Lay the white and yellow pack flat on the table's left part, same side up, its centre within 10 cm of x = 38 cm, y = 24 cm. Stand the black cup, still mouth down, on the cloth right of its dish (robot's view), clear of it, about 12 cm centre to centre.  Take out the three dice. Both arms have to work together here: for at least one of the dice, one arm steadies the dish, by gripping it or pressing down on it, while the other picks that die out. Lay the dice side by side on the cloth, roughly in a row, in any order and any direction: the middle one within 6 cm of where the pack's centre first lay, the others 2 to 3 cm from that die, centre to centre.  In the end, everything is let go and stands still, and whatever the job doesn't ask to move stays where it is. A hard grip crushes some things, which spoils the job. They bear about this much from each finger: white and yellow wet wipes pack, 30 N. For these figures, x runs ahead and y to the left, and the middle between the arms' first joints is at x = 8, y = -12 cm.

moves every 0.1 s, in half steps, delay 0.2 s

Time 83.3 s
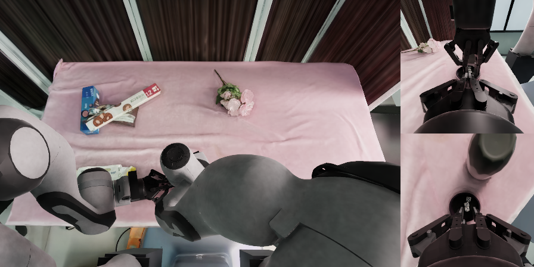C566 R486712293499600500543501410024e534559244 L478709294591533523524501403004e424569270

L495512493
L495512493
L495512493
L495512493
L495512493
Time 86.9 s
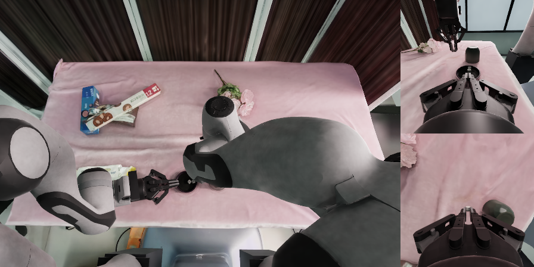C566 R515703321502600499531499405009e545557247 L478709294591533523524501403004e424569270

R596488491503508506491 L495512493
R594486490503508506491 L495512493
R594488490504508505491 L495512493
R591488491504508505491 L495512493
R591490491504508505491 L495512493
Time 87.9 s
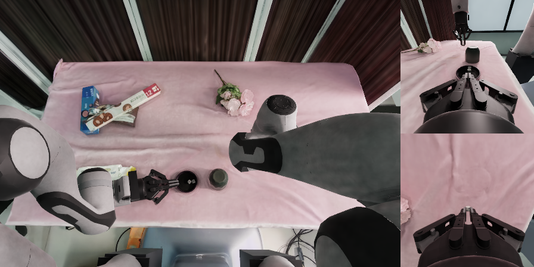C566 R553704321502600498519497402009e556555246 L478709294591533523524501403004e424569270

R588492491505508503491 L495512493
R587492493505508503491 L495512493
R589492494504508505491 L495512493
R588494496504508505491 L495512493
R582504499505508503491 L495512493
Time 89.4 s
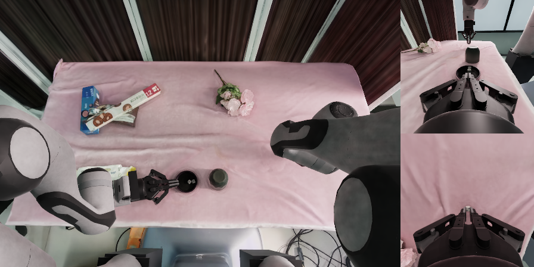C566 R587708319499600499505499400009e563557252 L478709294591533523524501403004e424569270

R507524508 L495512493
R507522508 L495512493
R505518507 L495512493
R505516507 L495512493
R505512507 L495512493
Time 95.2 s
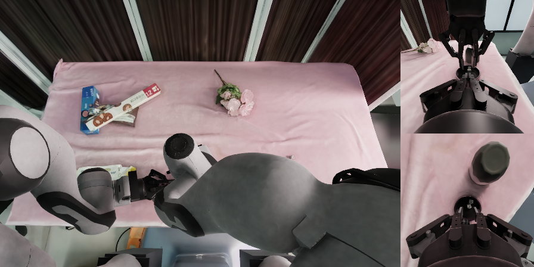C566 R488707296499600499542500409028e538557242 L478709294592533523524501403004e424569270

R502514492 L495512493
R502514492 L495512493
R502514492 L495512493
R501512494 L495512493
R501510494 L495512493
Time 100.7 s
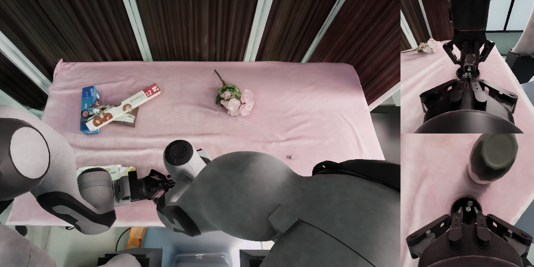C566 R488712296500600500541500409028e534559245 L478709294592533523524501403004e424569270

L495512493
L495512493
L495512493
R502500497 L495512493
R502500497 L495512493
L495512493
L495512493
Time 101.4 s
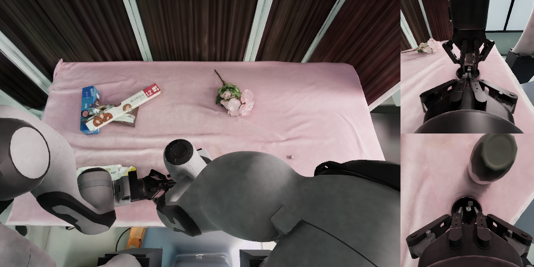C566 R488712296500600500541500409028e535559244 L478709294592533523524501403004e424569270

L495512493
R503500499500498500472 L495512493
R503500499500498500472 L495512493
R503500499500498500473 L495512493
R501500498500500500487 L495512493
L495512493
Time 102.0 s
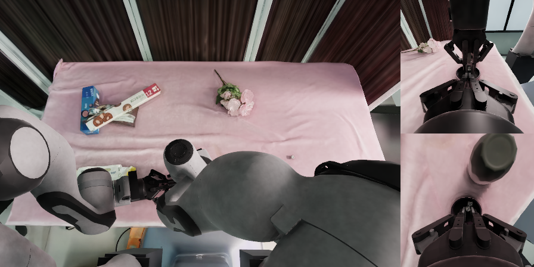C566 R488712296500600500542500409008e535559244 L478709294592533523524501403004e424569270

R500500500500500500491 L495512493
R500500500500500500491 L495512493
R500500500500500500491 L495512493
L495512493
L495512493
L495512493
L495512493
R504488498 L495512493
R505476496 L495512493
R506452501 L495512493
R509434508 L495512493
R517440538502504501491 L495512493
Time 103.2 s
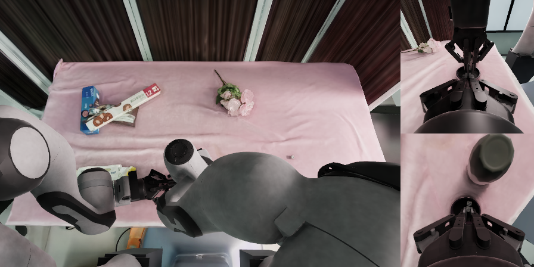C566 R489710295500600499542499409009e537558243 L478709294592533523524501403004e424569270

R526456566503506499491 L495512493
R530476575503506499491 L495512493
R534494589501506498491 L495512493
R532506595501506498491 L495512493
R530512599499508497491 L495512493
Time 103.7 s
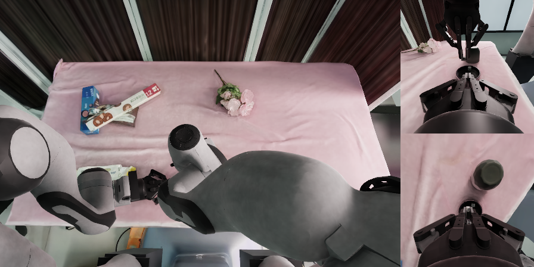C566 R492701302498600500539500408009e543555240 L478709294592533523524501403004e424569270

R546518587499508497491 L495512493
R563524571499510497491 L495512493
R573526557499508497491 L495512493
R582524538499508497491 L495512493
R587520525499508497491 L495512493
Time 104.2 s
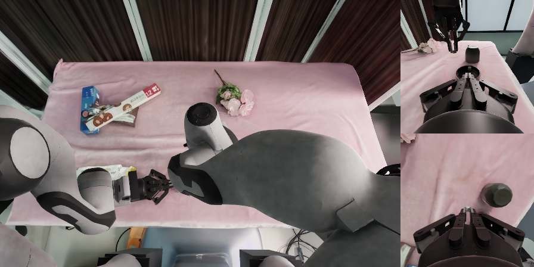C566 R502699315498600500534501406009e544556243 L478709294592533523524501403004e424569270

R591520514499510497491 L495512493
R594516509501510498491 L495512493
R595510507503510499491 L495512493
R595504507504508500491 L495512493
R595500507504508500491 L495512493
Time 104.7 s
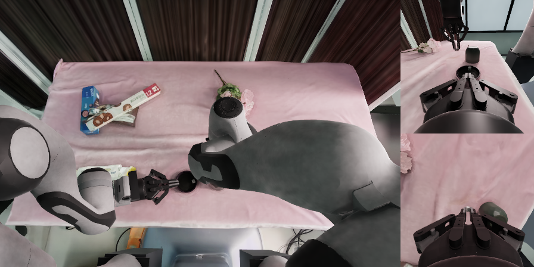C566 R519702319500600498528498404009e548556245 L478709294592533523524501403004e424569270

R595498507503508502491 L495512493
R595498507504508500491 L495512493
R597498508506510501491 L495512493
R597500508506510501491 L495512493
R596500505504508500491 L495512493
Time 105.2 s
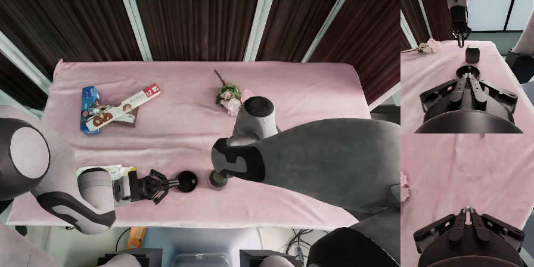C566 R538703319500600498523498403009e553555244 L478709294592533523524501403004e424569270

R596500505504508500491 L495512493
R597500508504508500491 L495512493
R596500510504510500491 L495512493
R598502511504510500491 L495512493
R599502509505510499491 L495512493
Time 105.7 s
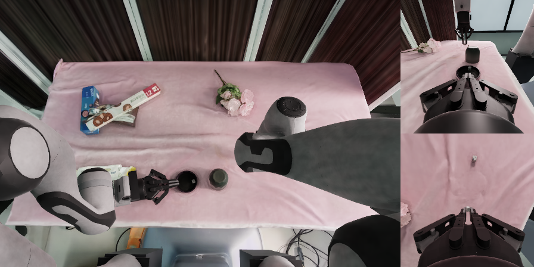C566 R556703319499600498517498402009e558554244 L478709294592533523524501403004e424569270

R599502509505508499491 L495512493
R592512510504508498491 L495512493
R580520510504508498491 L495512493
R567526512504508498491 L495512493
R552530514503506495491 L495512493
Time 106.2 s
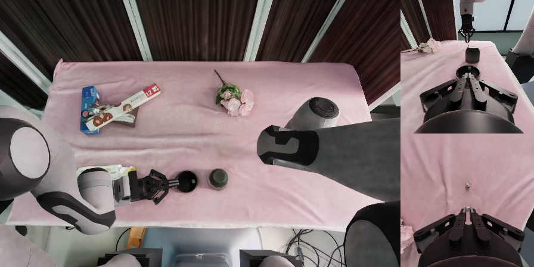C566 R574702319498600499511499401009e562554244 L478709294592533523524501403004e424569270

R538540515501506494491 L495512493
R525546517501506494491 L495512493
R519548518501504494491 L495512493
R517546519500504493491 L495512493
R518544520500504493491 L495512493
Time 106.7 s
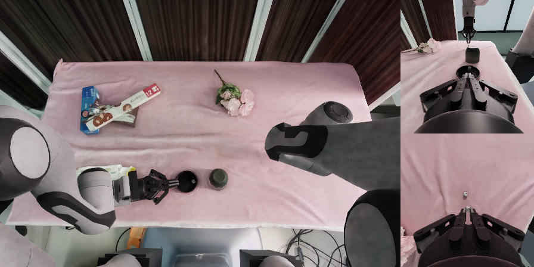C566 R580705318496600500506500400009e563555246 L478709294592533523524501403004e424569270

R517536522500502493491 L495512493
R519534523501502494491 L495512493
R521534524501500494491 L495512493
R520534521501500494491 L495512493
R520530521501500494491 L495512493
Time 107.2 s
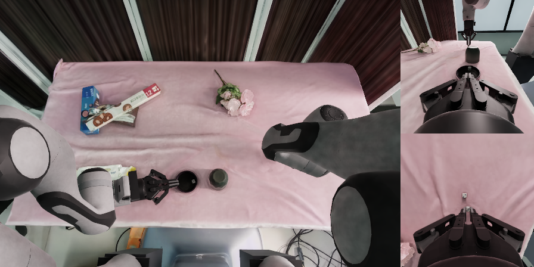C566 R580709318497600500504500400009e562557251 L478709294592533523524501403004e424569270

R517526522501500494491 L495512493
R516522521501500494491 L495512493
R516520521501500494491 L495512493
R516518521501500494491 L495512493
R513518517 L495512493
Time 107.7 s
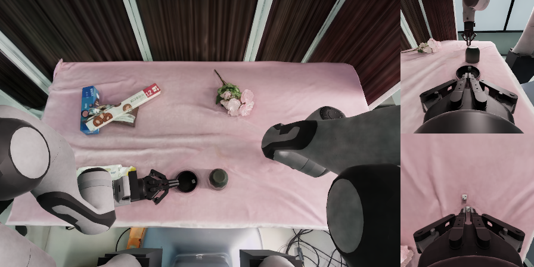C566 R581711318497600500504500400009e561558253 L478709294592533523524501403004e424569270

R509516512 L495512493
R505510507 L495512493
R501504503 L495512493
R500500500 L495512493
L495512493
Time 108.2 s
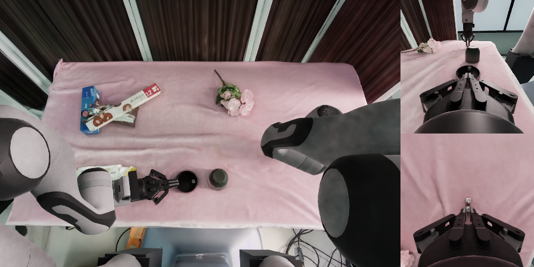C566 R582712321499600500504500400009e561559256 L478709294592533523524501403004e424569270

L495512493
L495512493
L495512493
R499500497500500500525 L495512493
R499500497500500500525 L495512493
R499500497500500500525 L495512493
R498500499500500500516 L495512493
R500498500500500500505 L495512493
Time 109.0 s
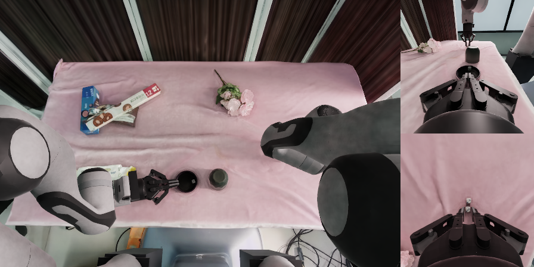C566 R583713321499600500504500400023e561559256 L478709294592533523524501403004e424569270

R499496502 L495512493
R499496502 L495512493
R499496502 L495512493
L495512493
L495512493
L495512493
L495512493
R498484496 L495512493
R498470492 L495512493
R491452492500500500485 L495512493
R480436491501502503485 L495512493
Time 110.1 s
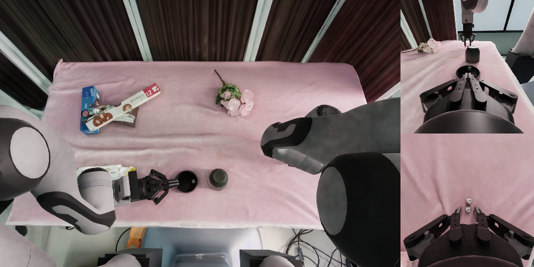C566 R583713321500600500505500400034e561559256 L478709294592533523524501403004e424569270

R444438486500500504485 L495512493
R413446482500496504500 L495512493
R377464477500494504500 L495512493
R353478474498492503500 L495512493
R339488473498492503500 L495512493
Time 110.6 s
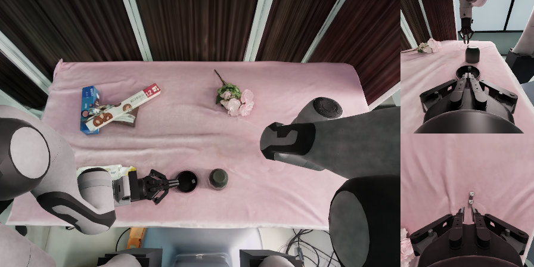C566 R577705323501600501507501400019e560556250 L478709294592533523524501403004e424569270

R338492475496492502500 L495512493
R344492478497492501500 L495512493
R349492481497492501500 L495512493
R351492485497492501500 L495512493
R353492490497492501500 L495512493
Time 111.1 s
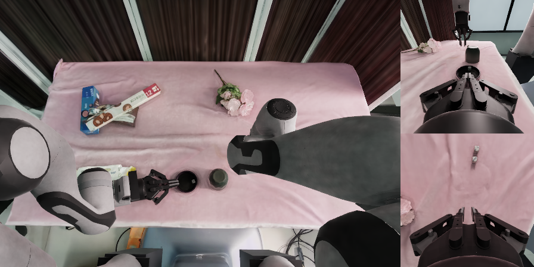C566 R546704321500600501513501401019e554555246 L478709294592533523524501403004e424569270

R352494495498492499500 L495512493
R353500498497492498500 L495512493
R353506498495492497500 L495512493
R355510499496492495500 L495512493
R374512466496494495500 L495512493
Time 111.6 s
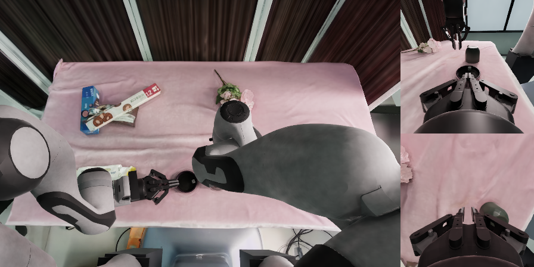C566 R516701319498600502520502402019e547556244 L478709294592533523524501403004e424569270

R394514431496494495500 L495512493
R430514401496492495500 L495512493
R458510385498492496500 L495512493
R483518398499492497500 L495512493
R498522413501492498500 L495512493
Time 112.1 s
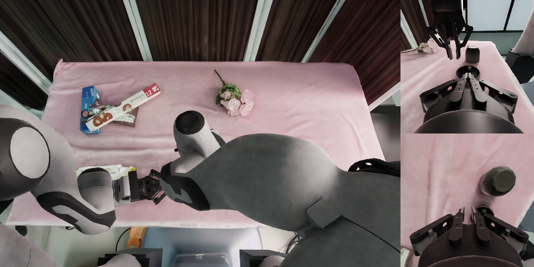C566 R493703309499600500527500404019e540557244 L478709294592533523524501403004e424569270

R507522444 L495512493
R512522468 L495512493
R511514485 L495512493
R507508495 L495512493
R505506496 L495512493
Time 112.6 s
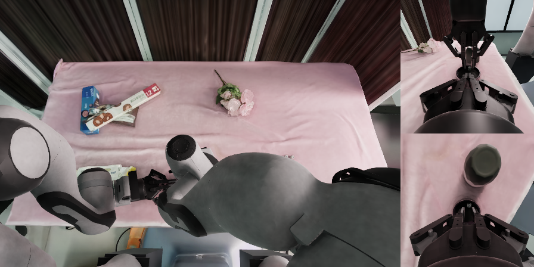C566 R491708296500600499531499405019e538557242 L478709294592533523524501403004e424569270

R504506498 L495512493
R504506498 L495512493
R504506498 L495512493
R504506498 L495512493
R504504498 L495512493
R503502499 L495512493
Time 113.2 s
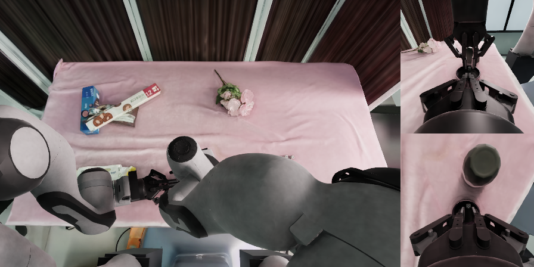C566 R491709296500600500531500405019e538557242 L478709294592533523524501403004e424569270

L495512493
L495512493
L495512493
R500500504499498502500 L495512493
R498502508499494502500 L495512493
R498504508 L495512493
R498506508 L495512493
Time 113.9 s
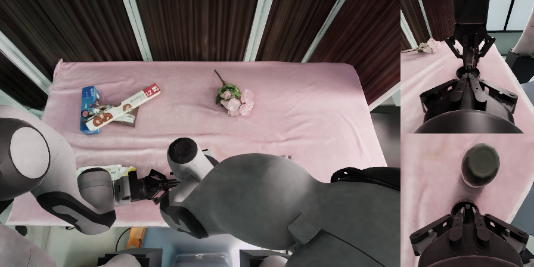C566 R491709296500600500531500405019e537558242 L478709294592533523524501403004e424569270

R499508506 L495512493
R499510506 L495512493
R497510505 L495512493
R496510507 L495512493
R498510503 L495512493
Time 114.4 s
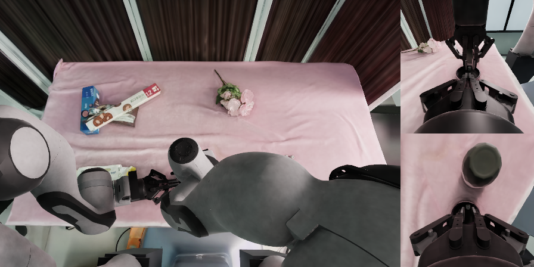C566 R491710296500600500531500405019e537558243 L478709294592533523524501403004e424569270

R501510503 L495512493
R501508503 L495512493
R501504503 L495512493
R498502503 L495512493
R498500503 L495512493
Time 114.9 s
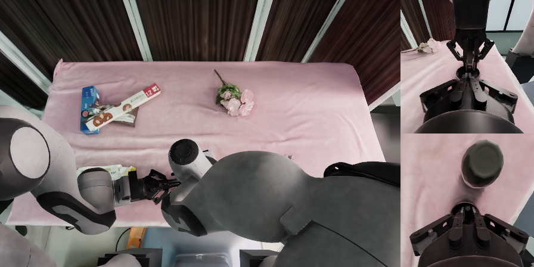C566 R492712296500600500532500405019e536558244 L478709294592533523524501403004e424569270

L495512493
L495512493
L495512493
L495512493
L495512493
L495512493
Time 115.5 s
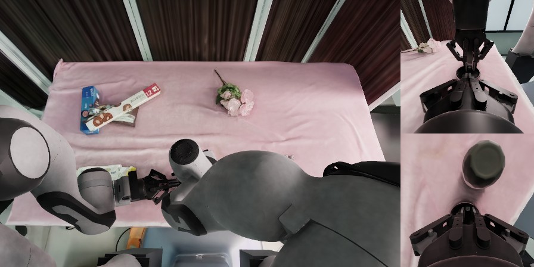C566 R492712296500600500533500406019e536559244 L478709294592533523524501403004e424569270

L495512493
L495512493
L495512493
L495512493
R501502498500500500481 L495512493
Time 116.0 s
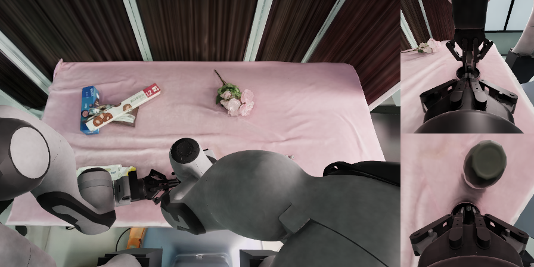C566 R492712296499600500533500406019e536559244 L478709294592533523524501403004e424569270

R501500498500500500481 L495512493
R501500498500500500482 L495512493
R500500500500500500491 L495512493
R500500500500500500491 L495512493
R500500500500500500491 L495512493
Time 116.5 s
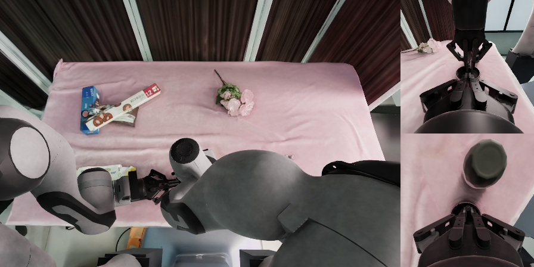C566 R492712296500600500533500406009e536559244 L478709294592533523524501403004e424569270

L495512493
L495512493
L495512493
L495512493
R502486497 L495512493
R506474494 L495512493
R507450500 L495512493
R508426507 L495512493
R514426536500502500491 L495512493
R523436564501506498491 L495512493
R527456576501506498491 L495512493
R537474584501506498491 L495512493
R540488586499506497491 L495512493
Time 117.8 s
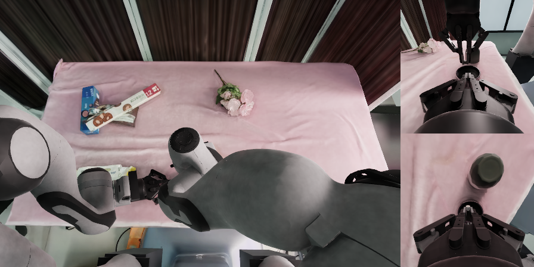C566 R492704302499600499531500405009e540557242 L478709294592533523524501403004e424570270

R543496590499506497491 L495512493
R561502570499508497491 L496504491
R577506550499508497491 L498494492
R591506530498508496491 L498486492
R568500514 L498486492
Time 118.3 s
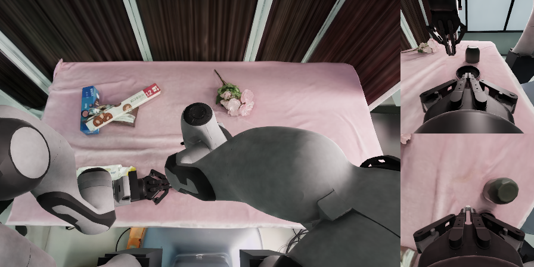C566 R501702318499600501527501404009e542557246 L478709294592533523524501403004e424569270

R571498502498506499491 L498476492
R577496492 L500468493
R592494489500506500491 L500458493
R576490489 L500458493
R579484488501506503491 L499452490
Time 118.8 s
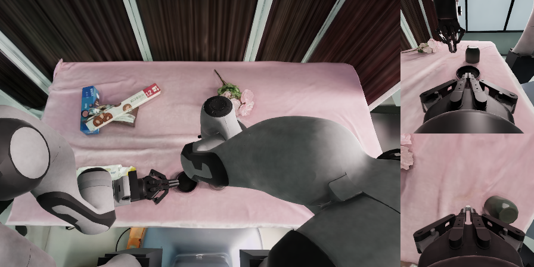C566 R513704321500600499524499403009e544558248 L478709294591533523524501403004e424569270

R581480487502506504491 L499448486
R591478486502508504491 L498446483
R573480487503506502491 L499452481
R575480483503506502491 L490448478494502506496
R576480484503506502491 L480446475492504509514
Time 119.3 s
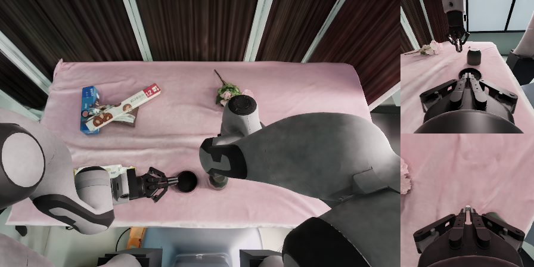C566 R529705322501600498520498402009e548557248 L477706296591533525525502403004e425566266

R588482484503506502491 L472442472492506514500
R571482486503504502491 L475446471493508512500
R575482486503504502491 L460448470493508512540
R577482487503506502491 L446454466493508512540
R587484486503506502491 L432458462494508515540
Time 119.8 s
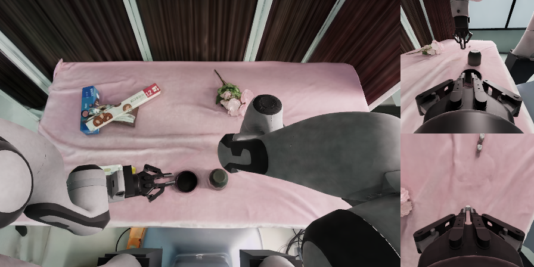C566 R543704322501600498516498401009e553556247 L474701296590538523524501403018e427561258

R568484486503504502491 L444462465494506510540
R571484486503506502491 L446462466493504512540
R574484485503506502491 L447462464493506512531
R582484486503506502491 L441462463494508515519
R564484486503504502491 L455464467493506512508
